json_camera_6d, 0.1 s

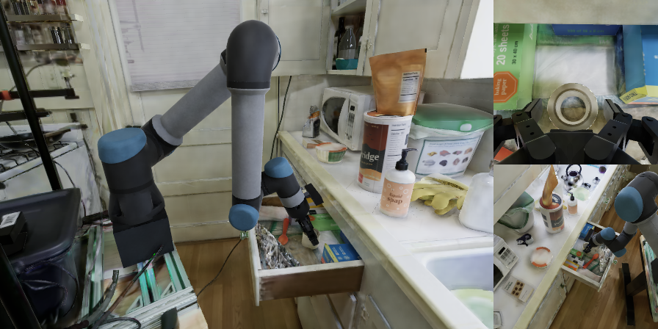R 220 239 826, 45 81 37, 9 37 -92, 76. Camera 384, -4 -93 -37
{"arm": {"position": [0.220, 0.239, 0.826], "rotation": [0.888, -0.451, -0.094, 0.090, 0.369, -0.925], "gripper": 0.076}}

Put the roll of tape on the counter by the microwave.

{"arm": {"position": [0.221, 0.239, 0.826], "rotation": [0.887, -0.451, -0.094, 0.089, 0.368, -0.925], "gripper": 0.072}}
